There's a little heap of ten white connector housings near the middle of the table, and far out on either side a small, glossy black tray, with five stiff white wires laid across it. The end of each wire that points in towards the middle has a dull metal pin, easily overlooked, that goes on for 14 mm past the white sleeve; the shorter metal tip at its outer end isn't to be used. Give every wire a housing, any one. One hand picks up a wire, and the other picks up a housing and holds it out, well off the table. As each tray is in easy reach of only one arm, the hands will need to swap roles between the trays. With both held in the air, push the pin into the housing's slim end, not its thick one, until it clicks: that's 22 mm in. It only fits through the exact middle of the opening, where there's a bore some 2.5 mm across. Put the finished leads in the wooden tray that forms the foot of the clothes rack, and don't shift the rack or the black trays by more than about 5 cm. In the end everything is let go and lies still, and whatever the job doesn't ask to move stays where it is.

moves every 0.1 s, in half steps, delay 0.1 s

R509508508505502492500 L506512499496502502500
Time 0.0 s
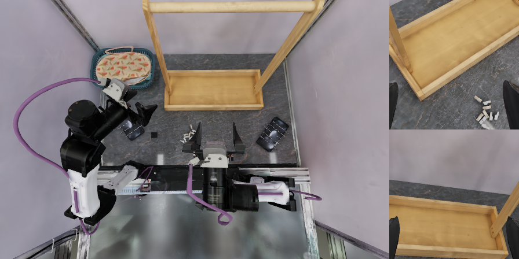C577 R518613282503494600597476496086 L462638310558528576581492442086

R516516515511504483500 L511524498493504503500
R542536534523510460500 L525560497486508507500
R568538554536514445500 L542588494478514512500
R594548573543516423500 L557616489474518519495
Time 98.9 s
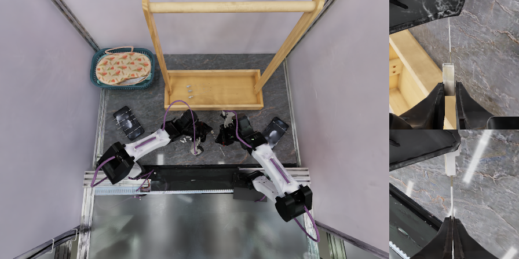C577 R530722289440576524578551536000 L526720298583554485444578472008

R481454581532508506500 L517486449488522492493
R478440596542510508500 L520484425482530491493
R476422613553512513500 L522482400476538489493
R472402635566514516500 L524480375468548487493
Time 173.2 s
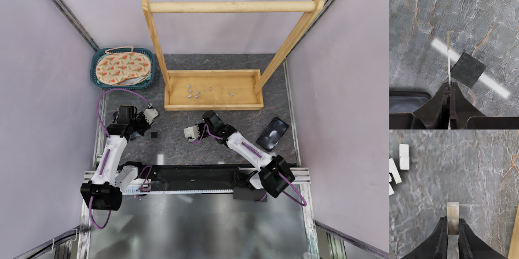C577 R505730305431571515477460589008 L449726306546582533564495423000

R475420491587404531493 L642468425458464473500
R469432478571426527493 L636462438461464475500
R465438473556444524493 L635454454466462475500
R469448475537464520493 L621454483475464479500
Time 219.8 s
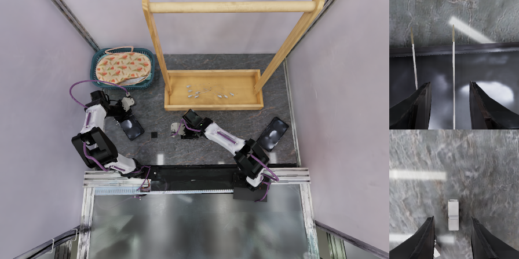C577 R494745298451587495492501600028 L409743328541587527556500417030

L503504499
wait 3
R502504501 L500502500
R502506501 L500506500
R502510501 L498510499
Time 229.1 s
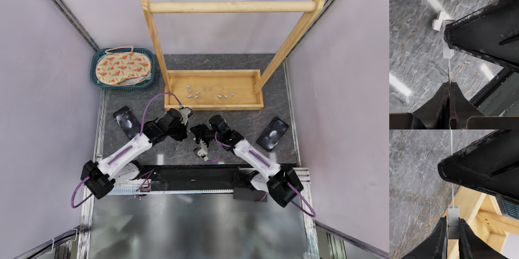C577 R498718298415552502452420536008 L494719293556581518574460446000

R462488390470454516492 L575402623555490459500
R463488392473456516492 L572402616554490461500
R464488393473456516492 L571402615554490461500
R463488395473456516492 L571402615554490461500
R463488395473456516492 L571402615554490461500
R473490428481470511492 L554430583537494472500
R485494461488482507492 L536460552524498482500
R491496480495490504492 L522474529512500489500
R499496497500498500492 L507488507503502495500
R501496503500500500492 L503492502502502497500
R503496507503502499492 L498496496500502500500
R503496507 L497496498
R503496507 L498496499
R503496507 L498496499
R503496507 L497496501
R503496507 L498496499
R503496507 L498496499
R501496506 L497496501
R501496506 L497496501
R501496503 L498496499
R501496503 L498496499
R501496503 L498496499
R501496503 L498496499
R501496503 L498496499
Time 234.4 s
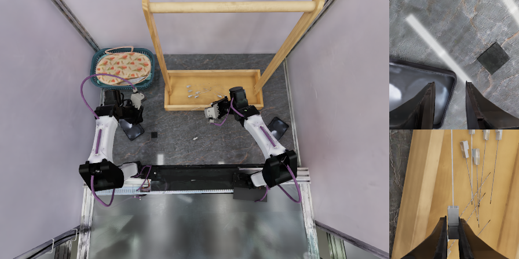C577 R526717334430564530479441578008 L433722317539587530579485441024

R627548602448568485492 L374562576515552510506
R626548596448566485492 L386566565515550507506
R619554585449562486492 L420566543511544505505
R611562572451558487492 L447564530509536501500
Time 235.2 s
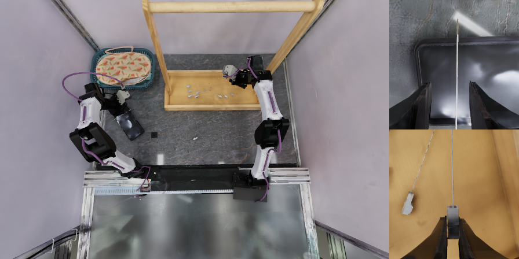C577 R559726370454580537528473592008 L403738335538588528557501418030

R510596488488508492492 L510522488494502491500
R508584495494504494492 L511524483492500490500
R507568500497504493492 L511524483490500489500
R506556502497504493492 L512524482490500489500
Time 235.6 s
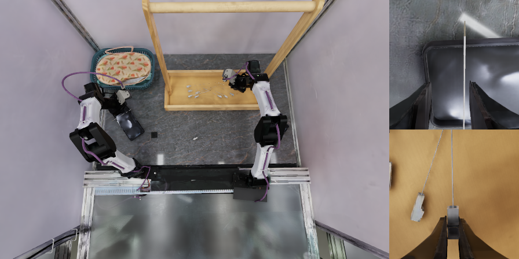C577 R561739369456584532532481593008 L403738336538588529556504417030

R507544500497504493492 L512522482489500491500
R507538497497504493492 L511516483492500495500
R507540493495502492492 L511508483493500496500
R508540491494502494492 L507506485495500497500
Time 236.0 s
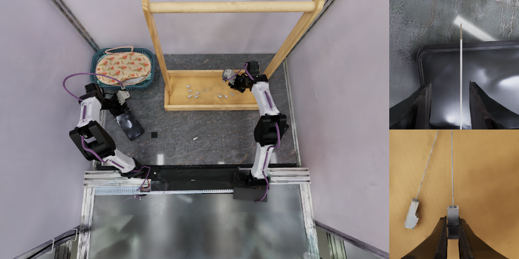C577 R561740370456583534532479592008 L403740336540587528556501417030

R508536491494502494492 L505504489
R508536491494502494492 L502500494
R505532492494502494492
R503524495496502495492
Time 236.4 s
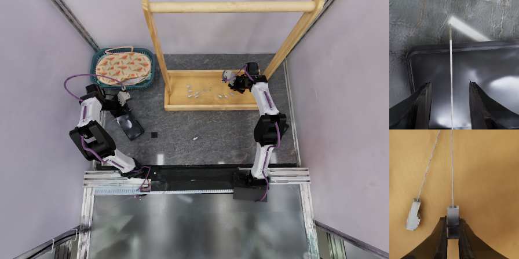C577 R561743369457584533532480593008 L404741334542587526556498417030

R501512498
hold
R500496500
R498496499
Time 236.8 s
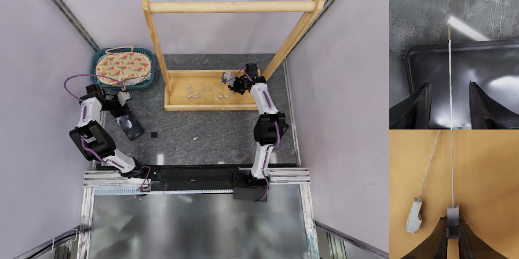C577 R562746369459585532532481593008 L404741334542587526556498417030

R498496499
R498496499
R500494500
R500494500
R500494500
R497494501
R497496501
R498494499500500500514
R500496500500500500513
R500496500500500500511
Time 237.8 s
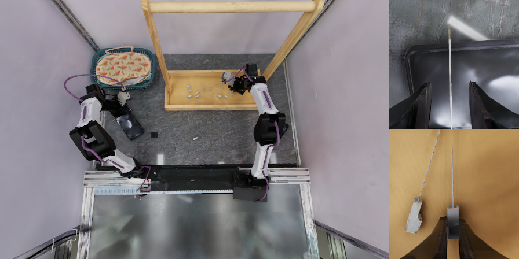C577 R562746369459585532533481592014 L404741334542587526556498417030

R500496500
R500496500
R500494500
R499482502503500499500
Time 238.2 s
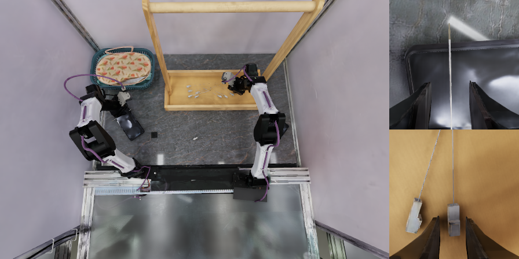C577 R562746369459585532533481592020 L404741334542587526556498417030

R499468504506500502500
R498430506513500502508
R496394509522502503508
R489360498518512505511
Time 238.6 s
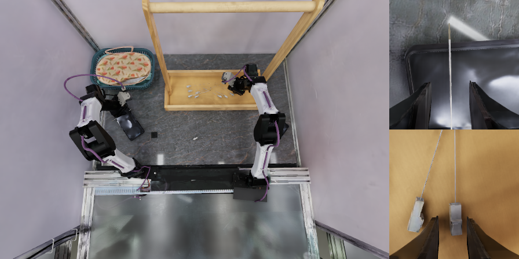C577 R562746368459586532533481593021 L404741334542587526556498417030

R481340485515524507506
R463366450489546510505
R447398423468566513500
R434430395449586512500
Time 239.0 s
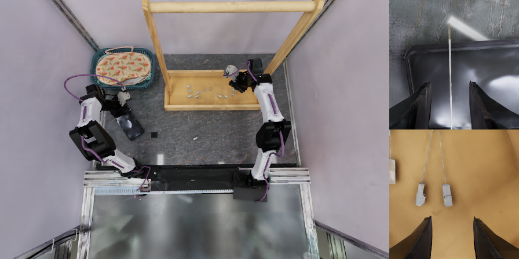C577 R560726366461583540545479587032 L404741334542587526556498417030

R431452374436602511500
R435460362435616505500
R438458357439626499500
R433470357447632490500
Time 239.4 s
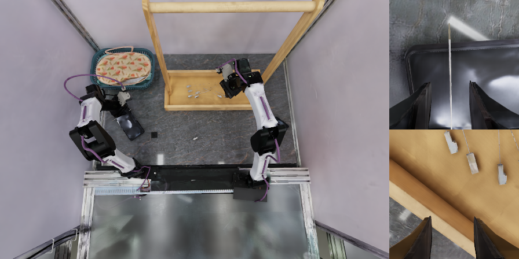C577 R547721350472592528578504562033 L404741334542587526556498417030

R428478360456634483500
R420498367470634476500
R416518372481632471500
R418538373495628463500
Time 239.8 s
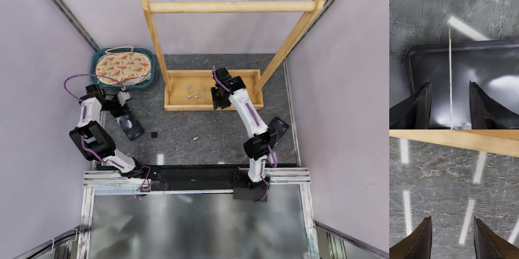C577 R535720332489598517598508516033 L404741334542587526556498417030

R417546382507624459500
R419548390526618460500
R421548398542612461500
R435556413551598466496
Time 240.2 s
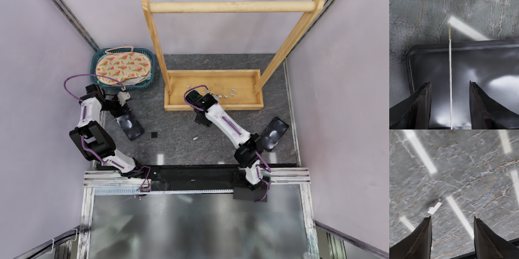C577 R515727308516598513591491459033 L404741334542587526556498417030

R447562427556586469500
R475570455550566475500
R494574477541550477500
R516560498529534481500
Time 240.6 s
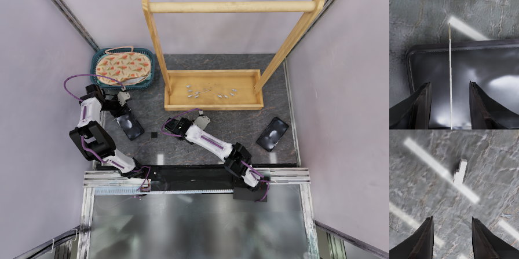C577 R501735293531592524570495429030 L404741334542587526556498417030

R519544515521522485500
R521528519515510488500
R522522514510504488500
R524518511509500487500
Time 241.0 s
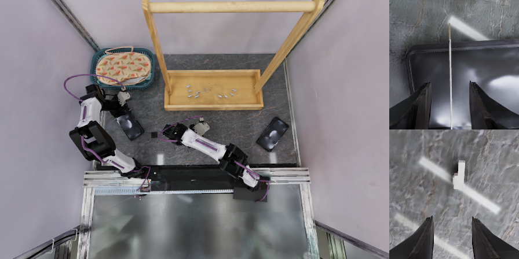C577 R501739292535590527561500421030 L404741334542587526556498417030

R523516508507500485500
R523516508505498484500
R523514508504498486500
R523514505504498486500
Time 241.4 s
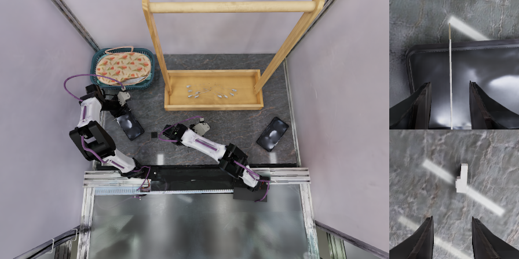C577 R501740293536589529560501420030 L404741334542587526556498417030

R519510503502498489500
R512506500500498493500
R506500502
hold
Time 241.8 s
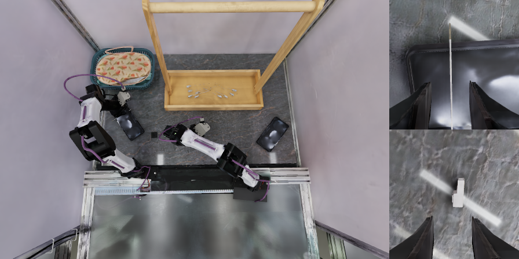C577 R503742294540587530561500421030 L404741334542587526556498417030

hold
R501496498
hold
hold
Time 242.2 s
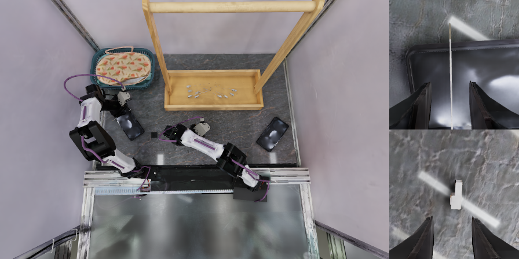C577 R504742294541586530561499421030 L404741334542587526556498417030

hold
R496498499
R496498499
R494498501
R499502502 L502504501
R501504503 L502508501
R507512504 L502514501
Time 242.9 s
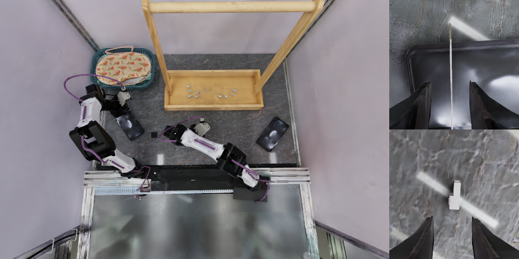C577 R504742294541586530561498421030 L404741334542587526556498417030

R513520506 L503522502
R513524506 L503522502
R512522503 L503520502
R502510504504500505500 L503516502
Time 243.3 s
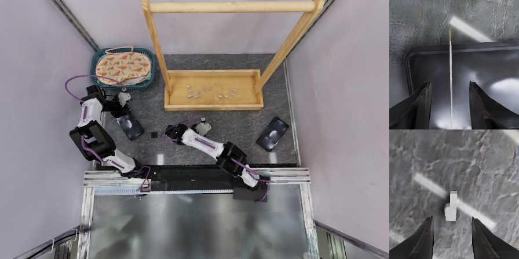C577 R506744294542586529561496421030 L404742334541587527556499417030

R498504503504500505500 L503514502
R498500503504500505500 L504512501
R498498503504500505500 L506512499
L506512499
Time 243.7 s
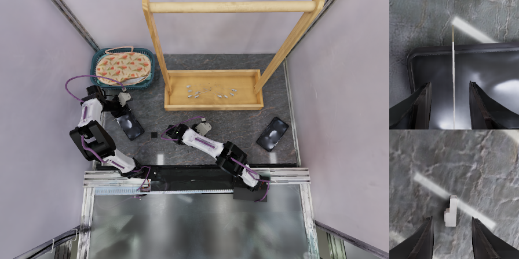C577 R506745294542586529561497421030 L404742334541587528556500417030

L504512498
R500494500 L504512498
R499490502 L502512497
R498488503 L502512497
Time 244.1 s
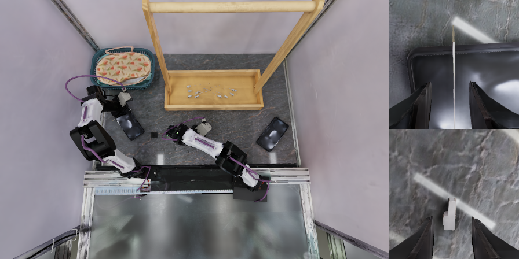C577 R506747294542586529561497421030 L404743334541587527556500417030

R498486503 L502508497
R498490503 L501504498
hold
hold
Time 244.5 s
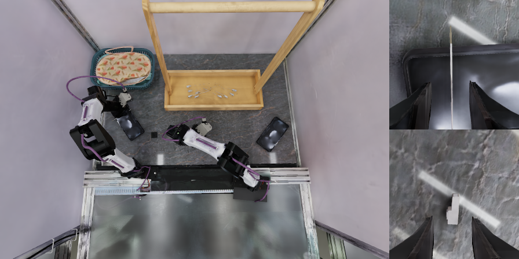C577 R506745294540587530561499421030 L404744334542587526556498417030

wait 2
R503506499 L500502500
R501508498 L500506500
R501512498 L500510500
R501516498 L500512500
R501520498 L500514500
R501522498 L499514502
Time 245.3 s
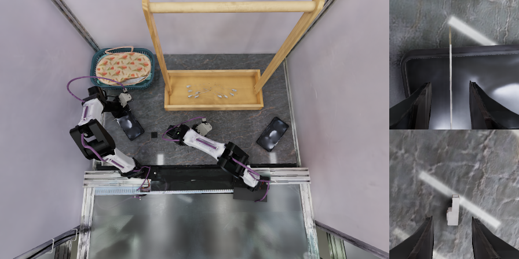C577 R506745295540587530561500421030 L404745334541587526556498417030

R500522500 L499512502
R500522500 L499512502
R500520500 L499508502
R501518498 L499504502
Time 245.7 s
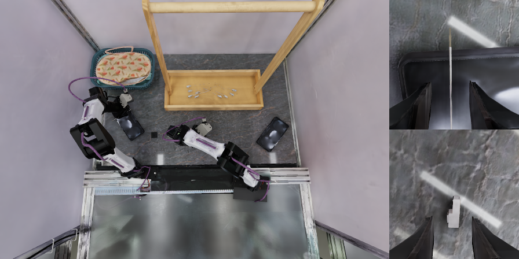C577 R506746295539587531561500421030 L404747334542587526556498417030

R501518498
R504516498
R504516498
R504516498
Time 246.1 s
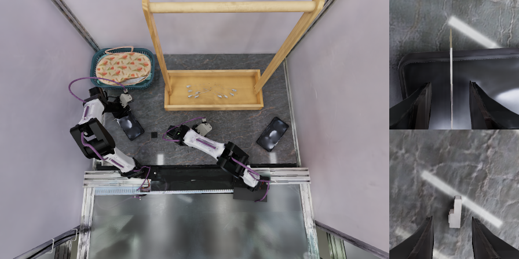C577 R506747295539587531561501421030 L404747334541587526556498417030

R502514497
R503512499
R503512499
R503508499
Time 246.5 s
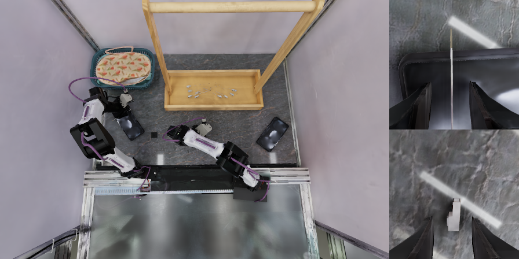C577 R506747295540587531561500421030 L404747334541587526556498417030

hold
hold
hold
hold
R500498500500500500470 L500500500500502500470
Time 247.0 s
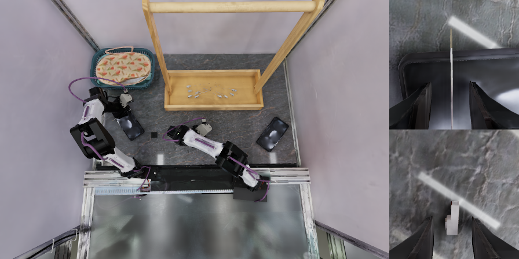C577 R506749294540586530561499421030 L404747334541587526556498417030

R498498499500500500470 L500500500500502500470
R500498500500500500482 L500500500500502500481
R500498500500500500493
R500498500500500500493
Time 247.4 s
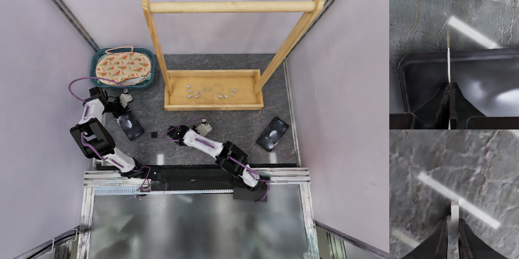C577 R506749295540586530561499421008 L404747334541587526556498417000

R498498499500500500493
R497488501501500503493 L500494500
R496478502503500507493 L499488502503502502500
R492456505502496511493 L498472506508502503500
R487434508502492518493 L497456508513500506500
R485416512493474522493 L503434507517498506500
R481404511484456528493 L508414505522496510500
R481418511470428528493 L530406494522490507500
R478434507460404529493 L551412481515486503500
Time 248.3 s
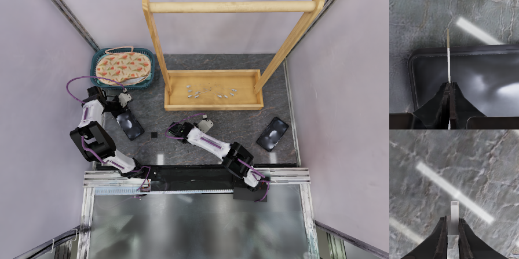C577 R507741297533589531569499428008 L404742335539587531556504417000

R475448505461384527493 L579432463505478496500
R470452502464370529493 L593448453498472492500
R466448502477360535493 L605460442492468487500
R463444502486356541492 L606460440491466485500
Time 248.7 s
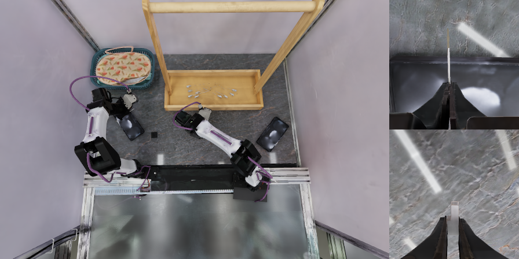C577 R509738299515597521594492468008 L416733328538586534561505421000

R463442505498354544492 L606462443491466485500
R467444507507354545492 L607464441489466483500
R467450507518354545492 L609466439489468483500
R467450510526354548492 L610468438489470481500
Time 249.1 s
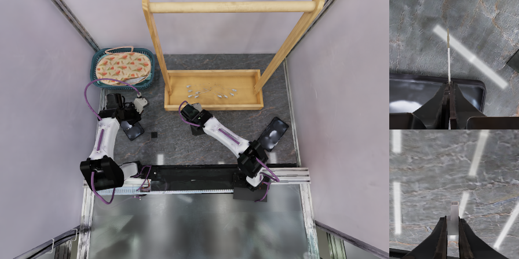C577 R508734300490598514595505531008 L433729318540586533569496427000

R465446513537358550492 L609468435487472480500
R460442517547358552492 L609470435485474479500
R456440519556362553492 L609470435483476479500
R455440521562364555492 L608472432480478480500
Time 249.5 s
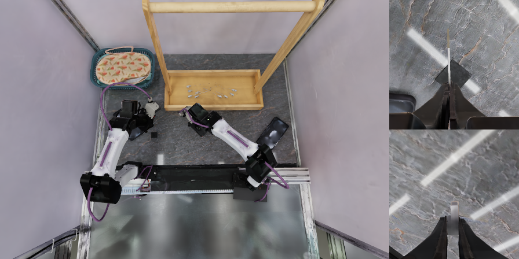C577 R509732300468594510558511581008 L451725308545584529572485432000

R454438523571368556492 L608474432480480480500
R453438524577372557492 L608474432480480480500
R451434523587376557492 L604474439480480480500
R447428523593380558492 L602472449481480481500
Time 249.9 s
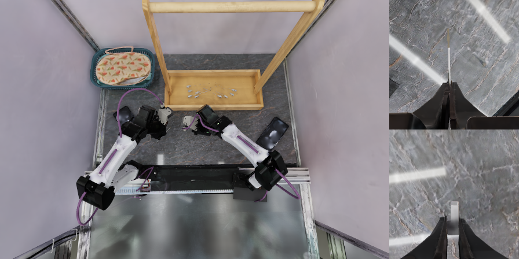C577 R510730301448585507503494600008 L469723296551584520572472436000

R447426523601384558492 L593472470488478482500
R448422521605388559492 L588470486492480483500
R445422515601402554492 L578472505498482484500
R441420507596412550492 L572470521503484485500
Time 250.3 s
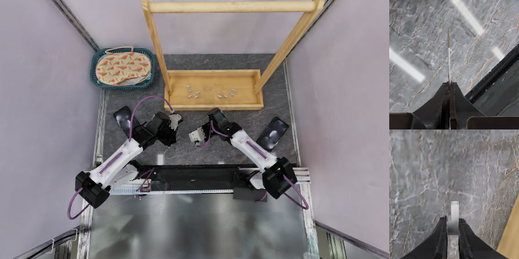C577 R510729303434574506464461585008 L480722287553584513572464441000

R436420496579432544492 L563464531507486485500
R437422487560446539492 L555462536511488486500
R445428486540464533492 L545464534511490486500
R452434483526474529492 L537466531513492487500
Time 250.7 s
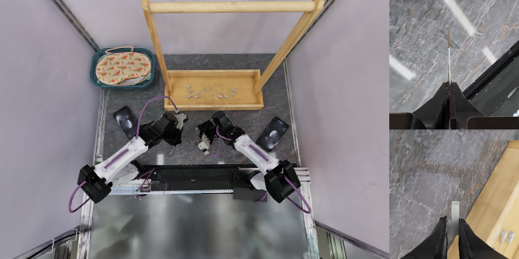C577 R507726303423563506448432551008 L487723287553584512575461446000

R457442482519480526492 L532466528513494487500
R462448482514482523492 L529466526512496489500
R466452483510484521492 L527466525512496489500
R468452484509486520492 L525466524512496489500
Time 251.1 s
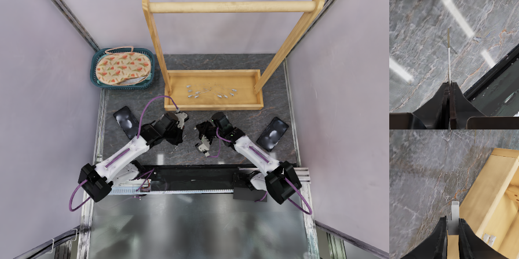C577 R505724303421561507448427545008 L488723288553584513575461447000

R468452484507486522492 L525468521512496489500
R469452485507486522492 L525468521512496489500
R473456487507486519492 L521470519512498489500
R482470488503490514492 L515478514508498491500
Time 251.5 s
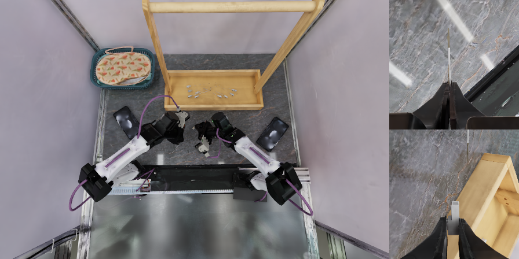C577 R503721302418557507450424541008 L490721289554583515575460447000

R487486491500492507492 L506488509506498494500
R493496496 L501492503
L500494500
L498496499
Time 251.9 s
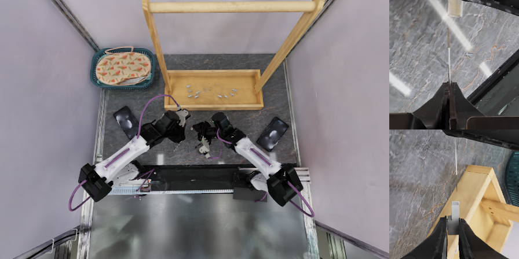C577 R501718301415553504452421539008 L491720291556581518575460447000

R501504503 L498498499
R502504504 L498500496
R502504504
R502504504 L498502496
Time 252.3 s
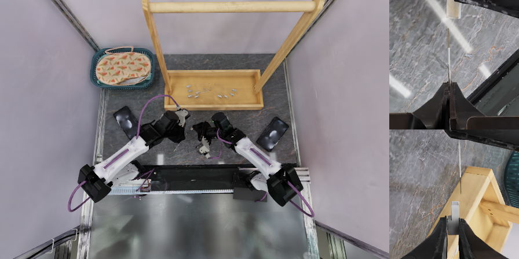C577 R501718301415553503452421538008 L491719291557580519574460447000

R502504504 L498504499
R502504501 L499504497
R502502501 L498504499
R503502502 L498504499
R499498504502502501492 L499502497
R496492507505500503492 L502502497
R496492507
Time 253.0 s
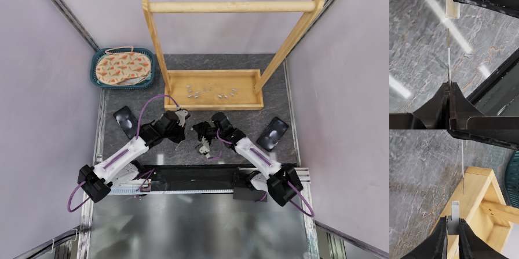C577 R501718301415553503452421538008 L491718291557580519574460446000

R497492505
R497494505
R497494505
R497494505
R497494505
R497494505
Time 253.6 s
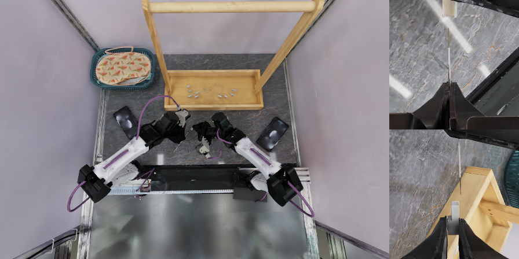C577 R501718301415553503452421538008 L492718291557580519574460446000

R498496503
hold
hold
hold
